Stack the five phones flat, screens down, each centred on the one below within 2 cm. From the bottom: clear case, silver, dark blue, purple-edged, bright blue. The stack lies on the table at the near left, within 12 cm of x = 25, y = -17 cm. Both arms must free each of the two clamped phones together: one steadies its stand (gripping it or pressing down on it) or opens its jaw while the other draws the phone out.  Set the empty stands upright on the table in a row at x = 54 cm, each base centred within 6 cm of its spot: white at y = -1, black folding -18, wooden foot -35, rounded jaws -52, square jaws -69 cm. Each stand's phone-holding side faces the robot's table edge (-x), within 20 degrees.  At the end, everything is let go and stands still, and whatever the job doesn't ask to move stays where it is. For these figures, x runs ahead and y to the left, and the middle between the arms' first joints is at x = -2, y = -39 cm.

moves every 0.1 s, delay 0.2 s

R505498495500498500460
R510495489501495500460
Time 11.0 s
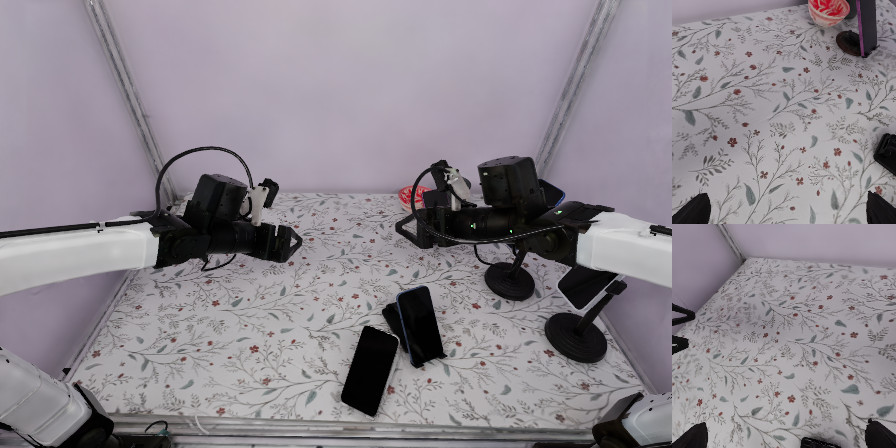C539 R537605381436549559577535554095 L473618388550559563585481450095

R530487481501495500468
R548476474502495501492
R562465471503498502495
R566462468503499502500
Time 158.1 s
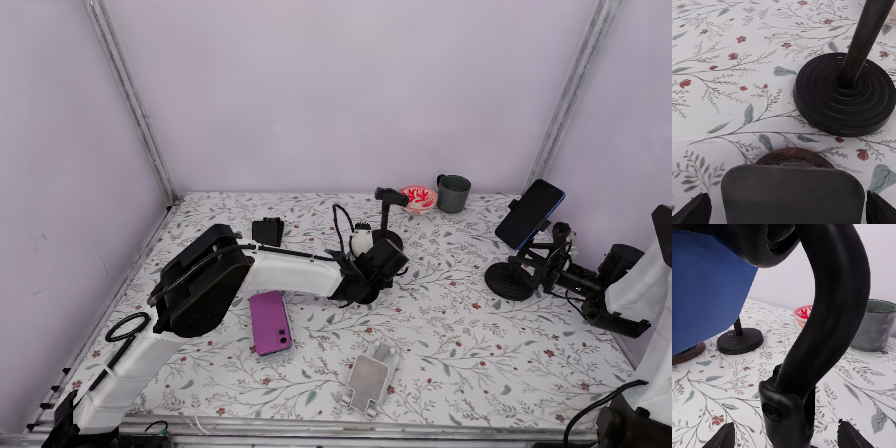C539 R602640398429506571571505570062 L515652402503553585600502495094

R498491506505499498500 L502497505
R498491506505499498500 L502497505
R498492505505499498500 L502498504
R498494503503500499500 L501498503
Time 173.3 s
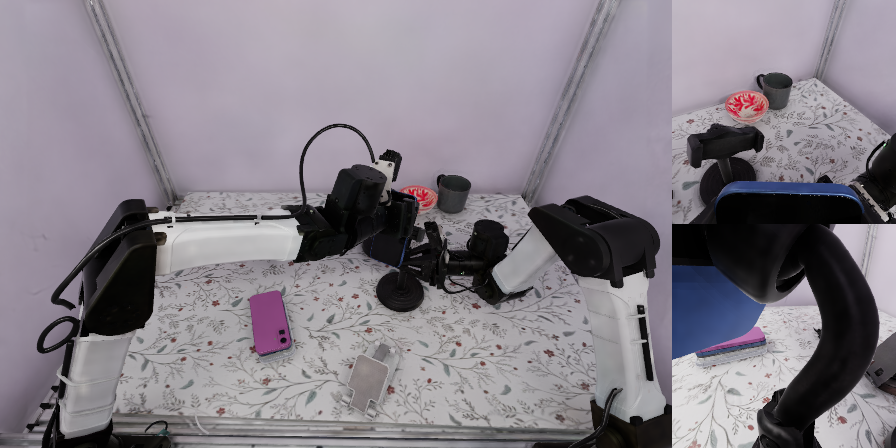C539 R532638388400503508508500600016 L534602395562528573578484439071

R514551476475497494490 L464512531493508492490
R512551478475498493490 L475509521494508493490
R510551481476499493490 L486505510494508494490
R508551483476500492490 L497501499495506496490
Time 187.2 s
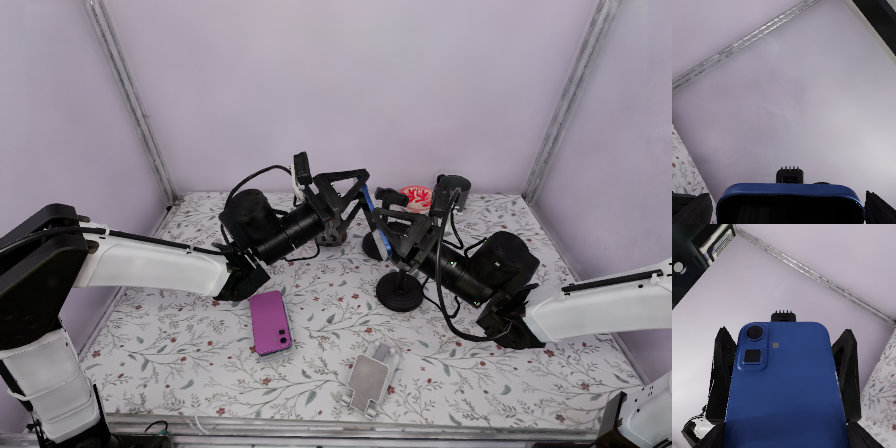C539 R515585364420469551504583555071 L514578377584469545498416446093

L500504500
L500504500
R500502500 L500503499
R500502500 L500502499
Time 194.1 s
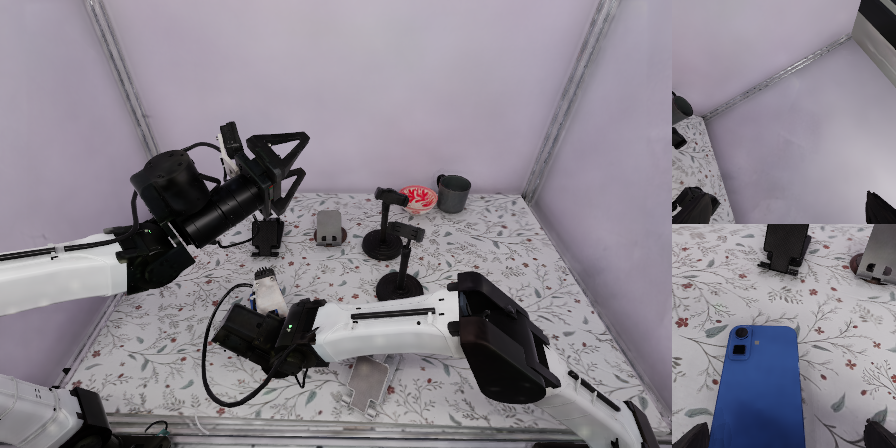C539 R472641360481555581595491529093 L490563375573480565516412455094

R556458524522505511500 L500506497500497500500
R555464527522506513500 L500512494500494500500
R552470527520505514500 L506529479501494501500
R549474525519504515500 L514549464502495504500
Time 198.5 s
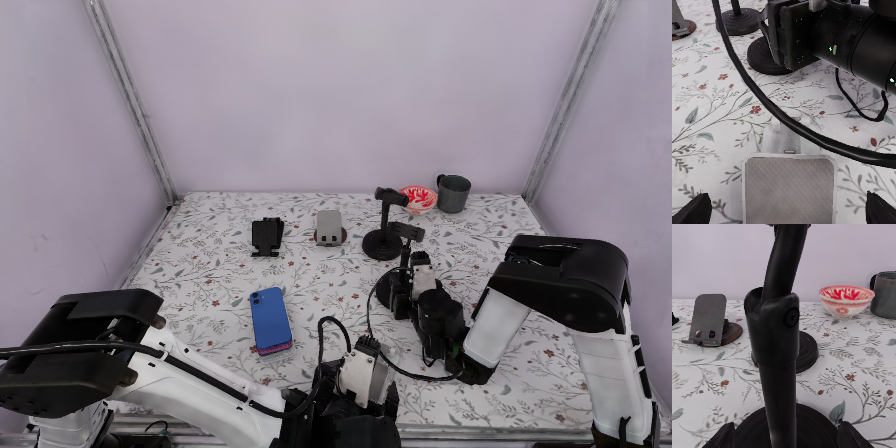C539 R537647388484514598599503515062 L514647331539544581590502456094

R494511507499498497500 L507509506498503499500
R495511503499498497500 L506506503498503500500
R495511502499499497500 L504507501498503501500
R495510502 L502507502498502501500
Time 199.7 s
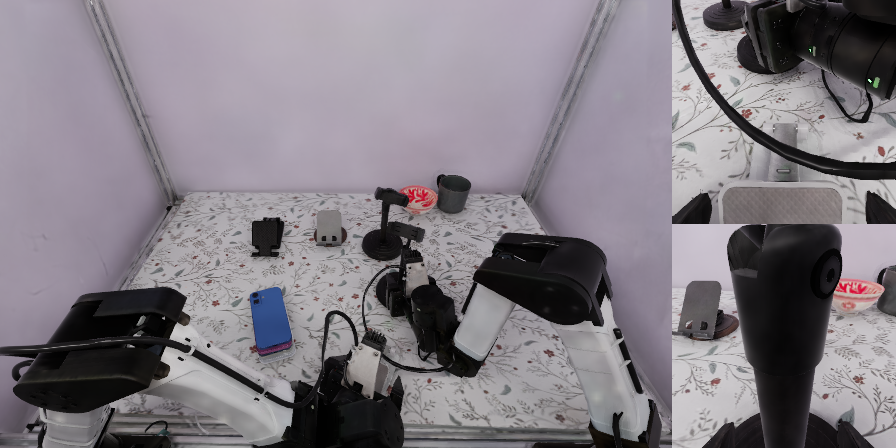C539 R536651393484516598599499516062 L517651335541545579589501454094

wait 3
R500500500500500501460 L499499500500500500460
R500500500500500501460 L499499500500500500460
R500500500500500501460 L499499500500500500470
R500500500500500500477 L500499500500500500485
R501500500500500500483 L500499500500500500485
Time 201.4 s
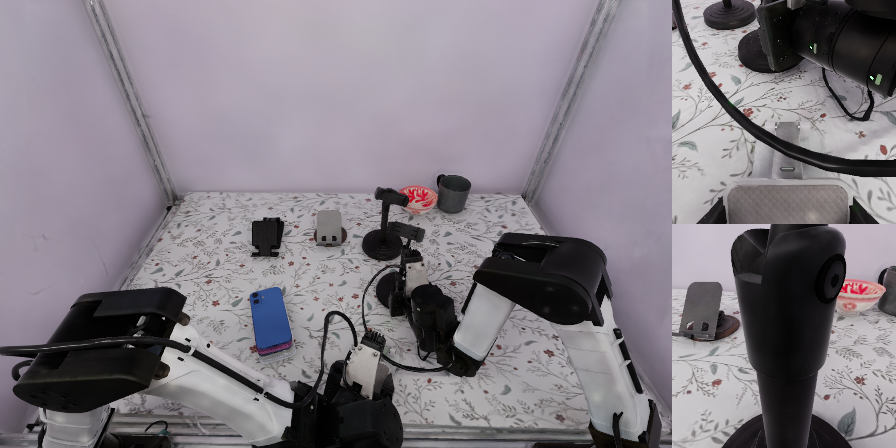C539 R536651393484516597599500516017 L516651335540546579589502454065

R489461497499492499490 L466441535501493498490
R494448505500486500490 L452443547501491498490
R502436514502482503490 L445448552501490500490
R520438531504481505490 L444456551501492501490
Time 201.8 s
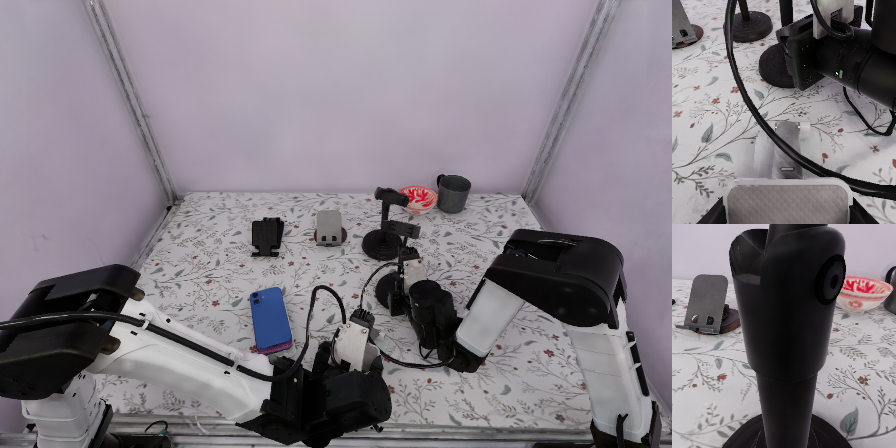C539 R534649392480521596598496521017 L510641341537547580590502457065

R533445543506481506490 L445461550501493501490
R537458548506479505490 L445465550501494500490
R534465549507477505490 L446467551501495499490
R528462550509474505490 L448469552501496499490
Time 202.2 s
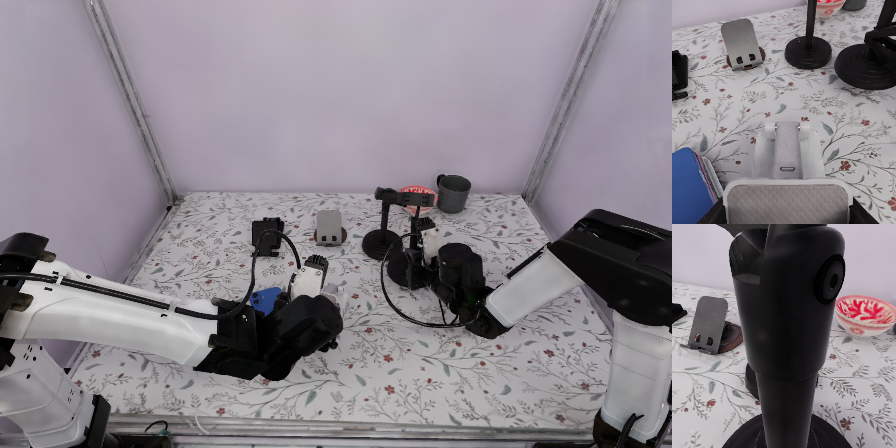C539 R544640402468525592594499533017 L491629358527548584595503468065

R523458554513473507490 L449470553502496498490
R524465555514472506490 L451472553502497498490
R526473553513473504490 L452474554503497497490
R527482550512475503490 L453475556504498496490
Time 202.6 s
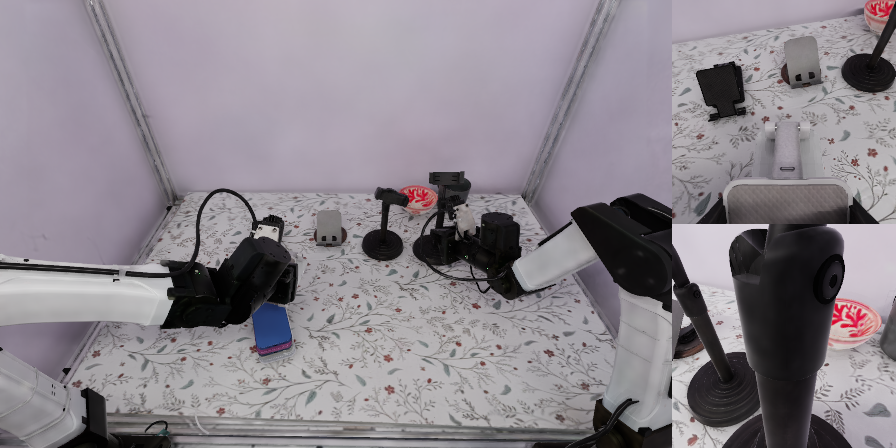C539 R561639419455527585589504546017 L471623376516550585598504479065

R528486547512477502490 L454475558506498495490
R519493537512480502490 L456476560507499494490
R512500527511482501490 L458476562509499494490
R501502512510486500490 L460481566509500494490
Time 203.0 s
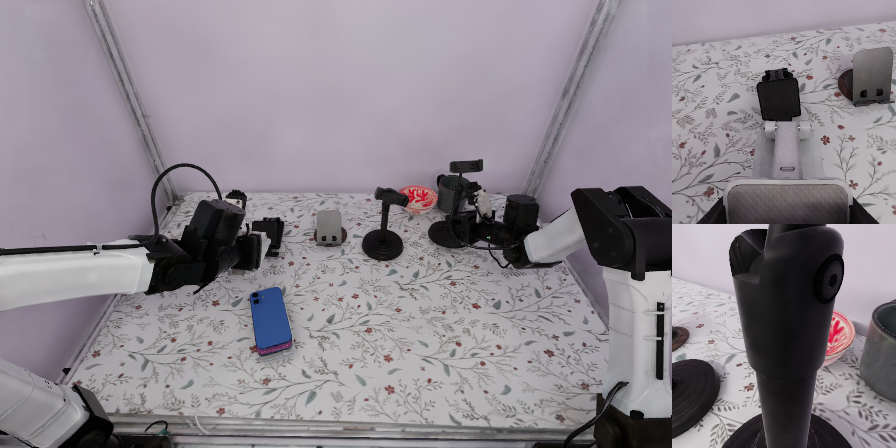C539 R575644436441525577581507559017 L450622393506553585599505489065

R494500505510489500490 L462481570510501494490
R491498501510492500490 L463481573513502494490
R493503500508494501490 L464482574515503494490
R494506500506495501490 L465492572516503495490
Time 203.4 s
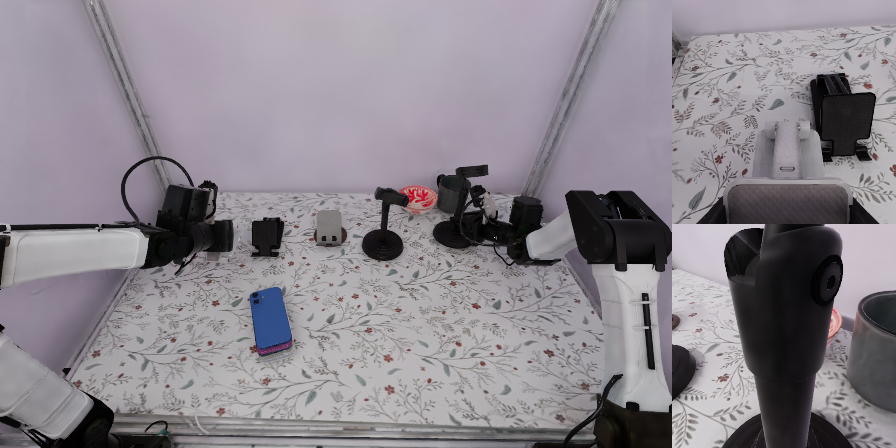C539 R579650441435522573575505566017 L431629409500557582600504497065

R495509499503497501490 L465499570516504496490
R496507499 L473510562516504497490
R497507498 L479516555517504497490
R497507498 L493510543518504498490
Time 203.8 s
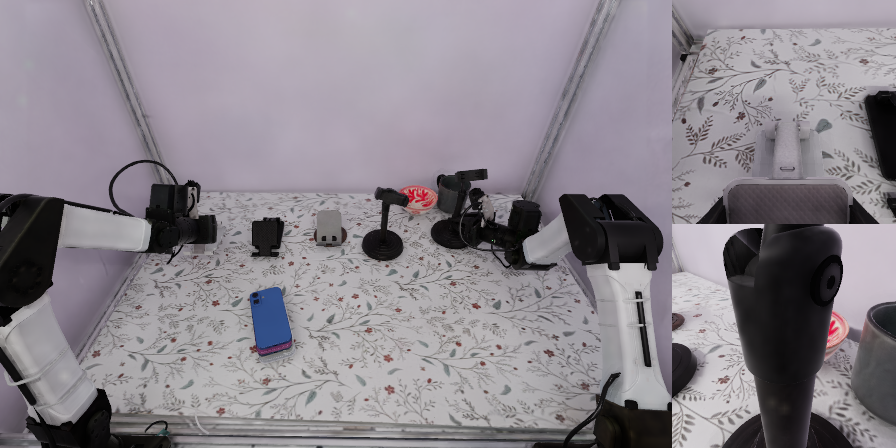C539 R578651442432517572573501568017 L415641424497559581600502502065

R497507498 L501501536519505498490
R497507498 L505501523513504499490
R497507498 L505504516509504499490
R497507498 L504502510506503499490
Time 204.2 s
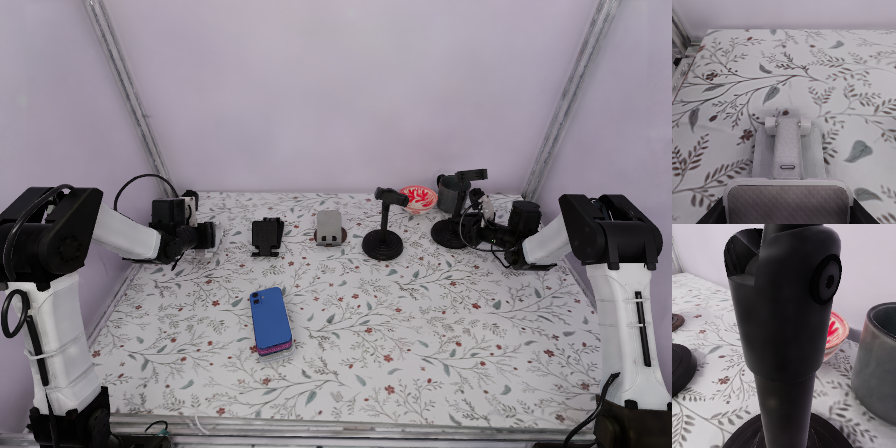C539 R578651442432516572573501568017 L410651434498551586600501502065

R498507498 L504501507504503499490
R498507498 L504500505503503499490
R498507498 L503501505502503499490
R499507498 L503501504502503499490
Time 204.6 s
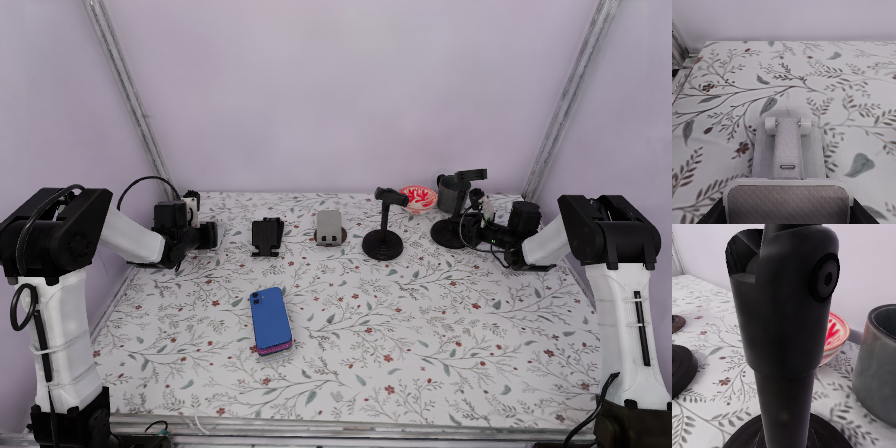C539 R578651442432515572572501569017 L410651436499547588600501501065

R499507498 L503501504502503499490
R499507498 L503501504502502499490
R499506498 L503501503
R499506498 L502501501
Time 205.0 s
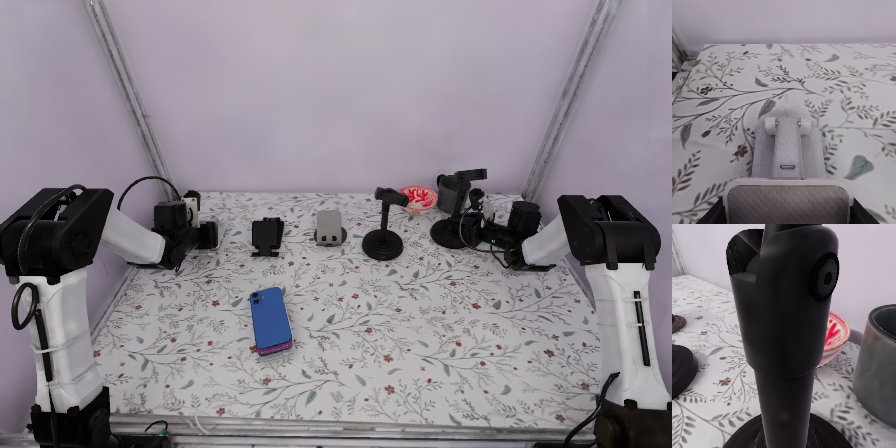C539 R578651442432515571572501569017 L411651436500546589600501500065

R499506498
R499506498
R499506498
R499506498
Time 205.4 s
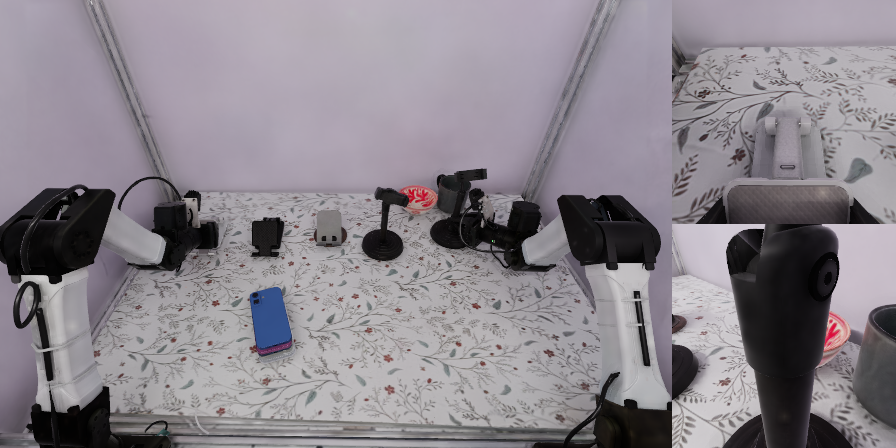C539 R578651442432515571572501569017 L411651437501545589600501499065

R499506498
R499506498
R499506498
R499505498
R500506498498500500540 L501501500499501499530
R499505498498500500540 L501500500499501499530
R500504499498500500540 L500500500499500500525
R503485503503501501508 L498494502
R500500500500500500500 L500500500500500500500
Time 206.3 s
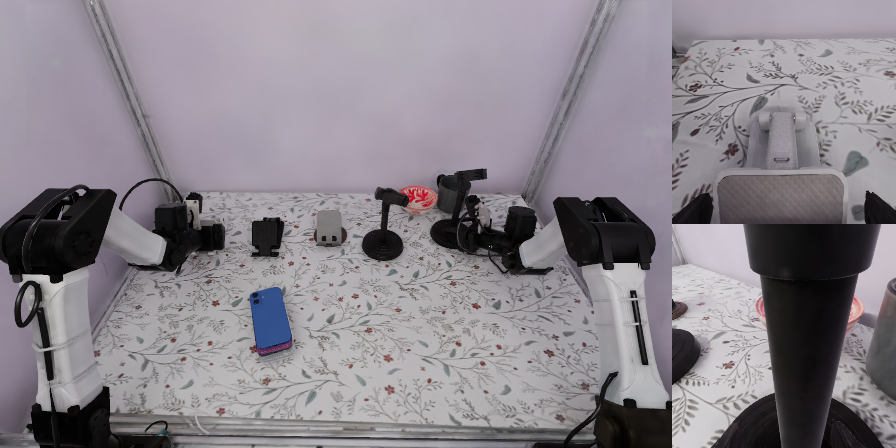C539 R576657440431519570571502570056 L412653436503547588600499497093

R500500500500500500500
hold
hold
hold
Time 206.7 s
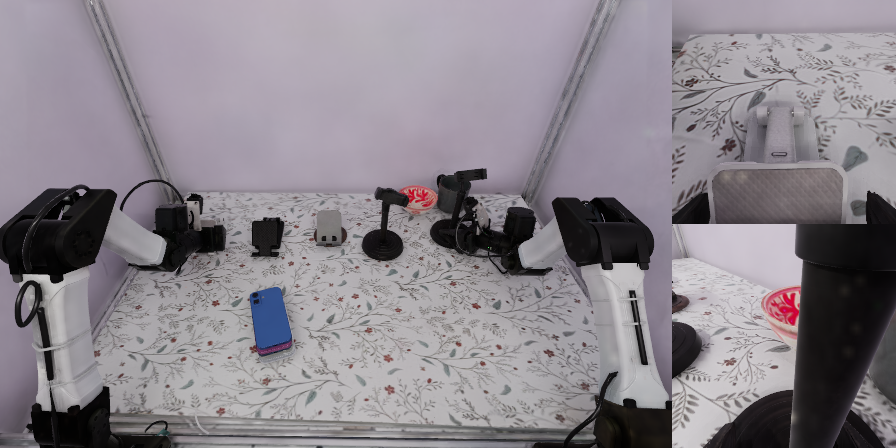C539 R576657440431519569570498571061 L412654436503548588600499496094

R505489499498501503500 L499491497
R510479498498502505500 L498483494502499501500
R513475497498503506500 L498480492503498501500
R516471496498503507500 L497475490504498501500
R524465487499503507500 L497470479505498501500
R532459480500502506500 L496469468504498501500
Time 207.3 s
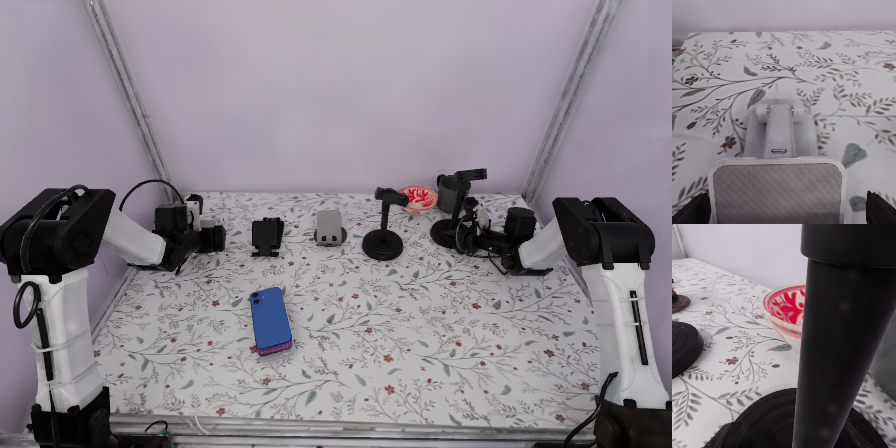C539 R576657439431520569570499571061 L412653435504549587600499496094

R532457481502502505500 L496472468504498501500
R533443484508502503500 L496462469504498501500
R531429486515502502500 L496456470503498501500
R522428492517501501500 L497467474
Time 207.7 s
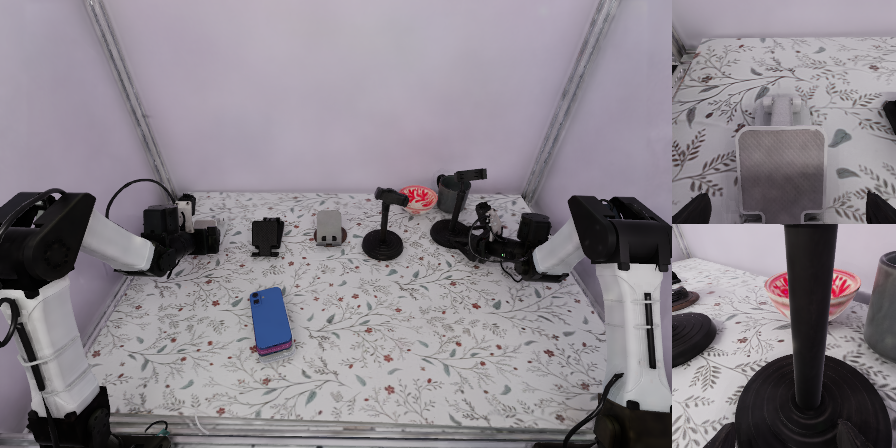C539 R582658432431524569572508569061 L412647427504547588600499496094

R517430501518501500500 L496478483
R516427503518500500500 L496487485
R518425498516500500500 L496490481496497501500
R517429498515500500500 L497488482497497501500
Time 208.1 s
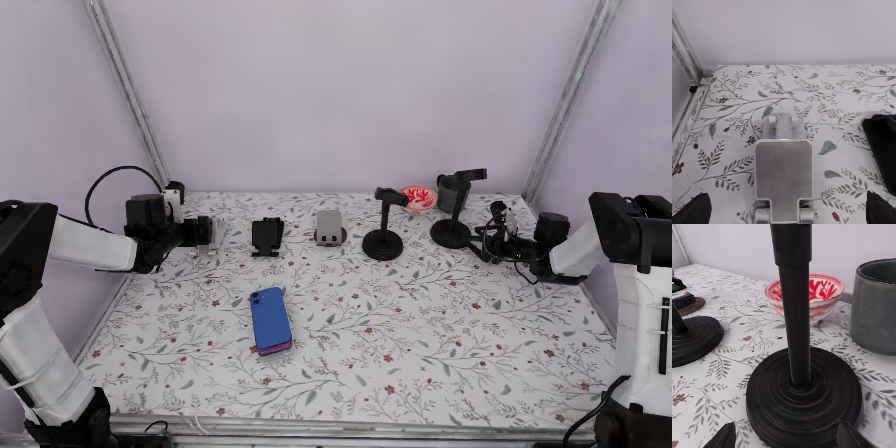C539 R587652427432523569573509568061 L411635423504542591600499496094

R516434501516501499500 L497486487
R511446504515501499500 L497495491
R508457503513500499500 L498503492
R508458503513500499500 L498503493
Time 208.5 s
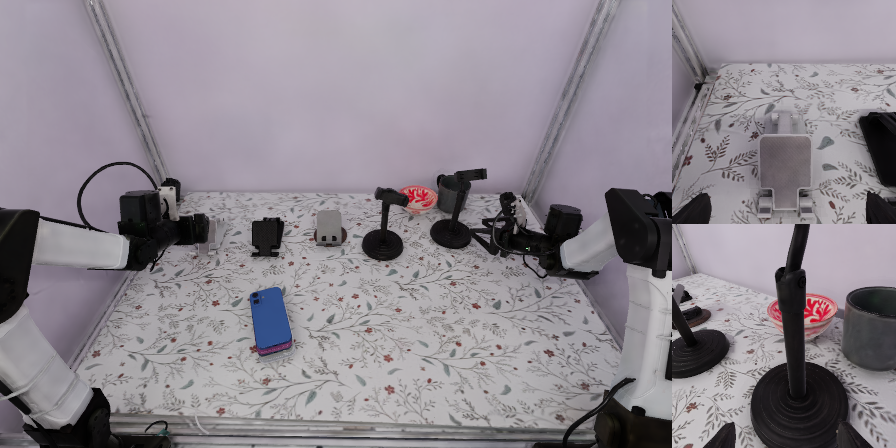C539 R589645426432521570572508569061 L411631420503544590600499497094

R508457504513500499500 L498501494
R508458504513501499500 L499500495
R506462505512501499500 L500498496
R503473504509501499500 L500496498
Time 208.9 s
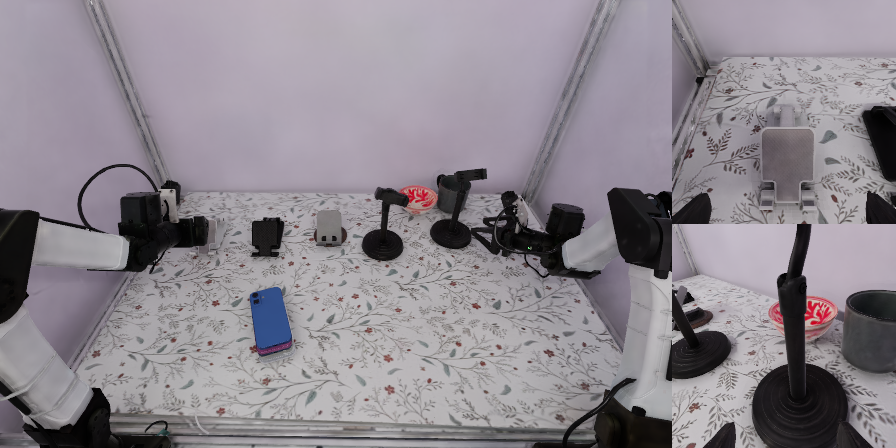C539 R590642425431519570572507569061 L410633419502546589600499499094

R501488502504500500500 L500496500
R500499501 L500498501
R500502501
R500503501
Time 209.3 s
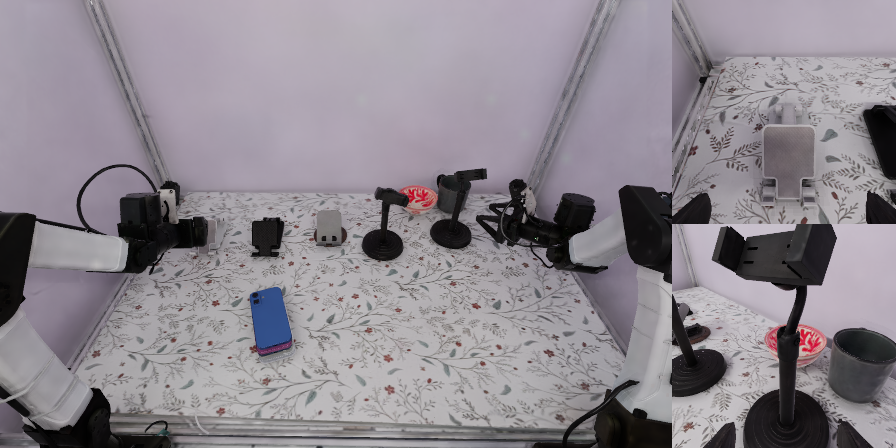C539 R591634426432513572572498569061 L410632418501545589600500499094

R501503501
R501503501
R500503501
R500502501
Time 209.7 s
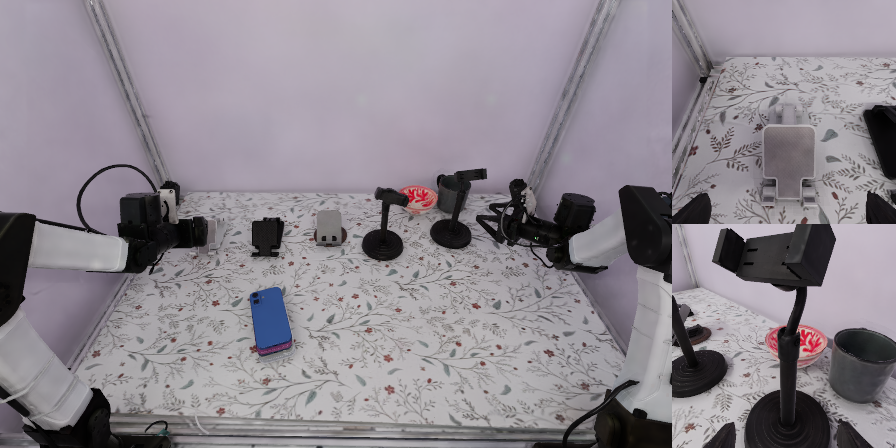C539 R591634426432513572572499569061 L410632418501545589600500499094

R500502501
R500502501
R500502501
R500502501
R501502501
R500502501
R500502501
R501502501
R501502501
R500502501
R500502501
R500502500
R500502500
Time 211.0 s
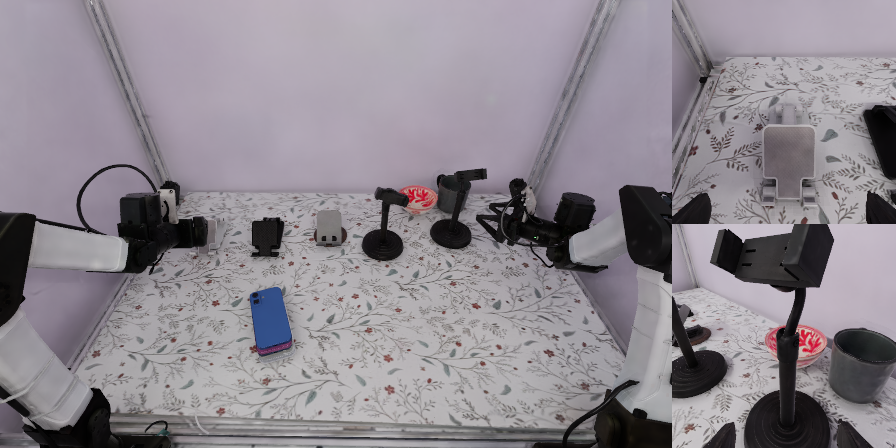C539 R591633427432513572572499569061 L410632418501545589600500499094

done
